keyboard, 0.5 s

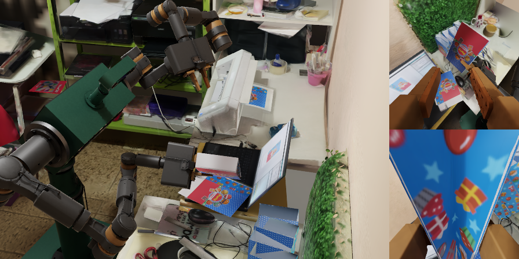R 49 1010 1206, 97 0 -23, -17 65 -74, 23. L 26 771 1339, 37 70 -61, -85 0 -53, 27. Base. Camera 1283, 0 58 82, 100 0 0

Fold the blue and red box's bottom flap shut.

R> d1 f4 s3 i51 l12 x23 L> x1
